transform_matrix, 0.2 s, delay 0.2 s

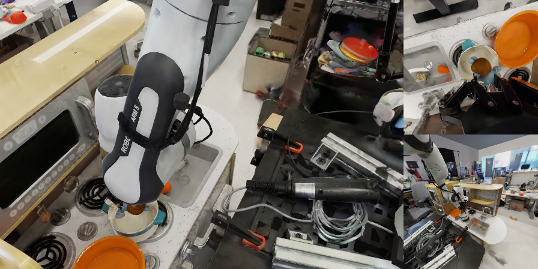R 589 152 125, 12 6 -99, 16 98 8, 41. Camera 228 424 769, 35 -61 -71, -87 -50 0
matrix: -0.980 0.159 0.122 0.589 0.167 0.984 0.057 0.152 -0.111 0.076 -0.991 0.125; gripper: 0.041

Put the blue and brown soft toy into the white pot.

matrix: -0.979 0.156 0.128 0.592 0.165 0.985 0.058 0.152 -0.117 0.078 -0.990 0.085; gripper: 0.002
